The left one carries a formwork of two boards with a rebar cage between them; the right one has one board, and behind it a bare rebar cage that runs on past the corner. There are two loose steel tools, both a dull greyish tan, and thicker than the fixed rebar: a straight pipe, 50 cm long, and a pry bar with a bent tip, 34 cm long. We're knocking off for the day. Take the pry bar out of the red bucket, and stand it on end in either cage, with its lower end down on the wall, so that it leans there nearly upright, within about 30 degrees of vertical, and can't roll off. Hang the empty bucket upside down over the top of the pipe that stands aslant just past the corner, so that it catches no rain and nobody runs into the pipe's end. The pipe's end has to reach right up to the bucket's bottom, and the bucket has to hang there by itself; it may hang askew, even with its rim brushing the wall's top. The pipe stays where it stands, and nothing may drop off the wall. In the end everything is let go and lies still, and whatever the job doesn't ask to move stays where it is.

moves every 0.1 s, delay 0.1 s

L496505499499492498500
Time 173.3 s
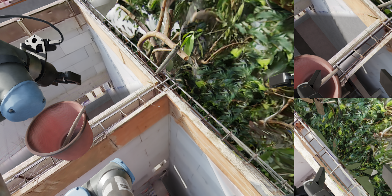C555 R598615326506589546599498490088 L416614346506589546600497491087

L492511498498483497500
L486520496496470494493
L484524495494463493493
L481527494494458491488
L481527495494458492495
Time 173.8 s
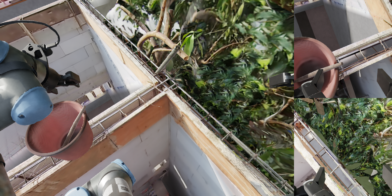C555 R598615326506589546599498490088 L410622344495591540593490535080

L481528495494458492491
L482528495493459492495
L481528494494458491491
L481528494494458491495
L481528494494458491491
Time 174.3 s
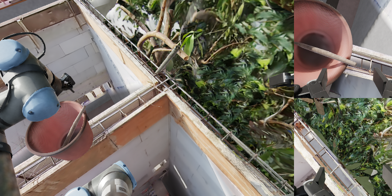C555 R598615326506589546599498490088 L401634342486596525550485585067

L482528494493459491495
L482528494494458492491
L482527494494458492495
L481527494494458492491
L481528494493458491495
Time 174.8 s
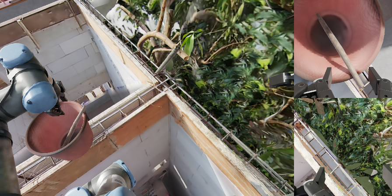C555 R598615326506589546599498490088 L392648338490599504479494598055

L484522496495465493493
L488517497496472495500
L494508498498485497500
L498505499499493498500
hold
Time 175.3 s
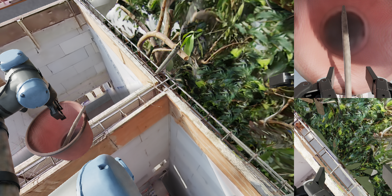C555 R598615326506589546599498490088 L389654337496600497449500586050

hold
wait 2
L499510499
L498521498500499501500
L498538497
L497546497499498501500
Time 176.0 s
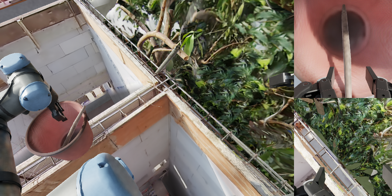C555 R598615326506589546599498490088 L388660337495600498449499586050

L498551497
L497548497499498501500
L498544497
L497541497
L498530498
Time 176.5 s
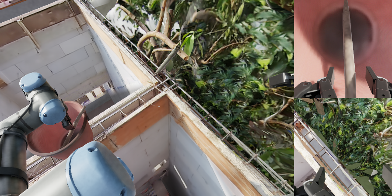C555 R598615326506589546599498490088 L387682335495600497447500585050

L499521499
L500509500500500500460
L500506500500500500460
L500501500500500500460
L500500500499500500466
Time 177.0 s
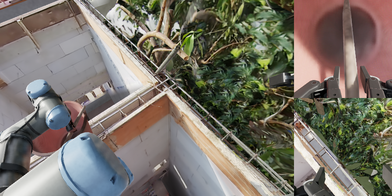C555 R598615326506589546599498490088 L387686335494600497447500585021

L500499499499500500480
L500499500500500500479
L502489502500500500479
L505479504
L512460507500502499490
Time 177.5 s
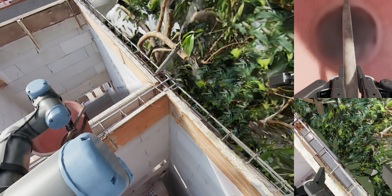C555 R598615326506589546599498490088 L388683336495600496447501585021

L516449509501503498490
L522440513502506496490
L525439513501507495490
L529438515502510493490
L531436515502511491490
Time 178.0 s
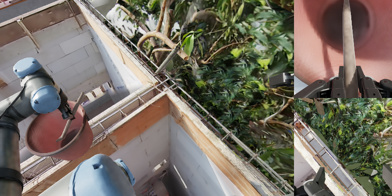C555 R598615326506589546599498490088 L397659340501600497455503589021

L533436516502512490490
L534436516502513490490
L536439517502513490490
L537441518502513490490
L542451520502513490490
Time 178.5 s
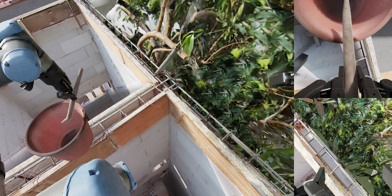C555 R598615326506589546599498490088 L413630348517599499474505596021

L546459522502514490490
L551478527502514489490
L552490531502513489490
L551511534501512490490
L549521536502512491490
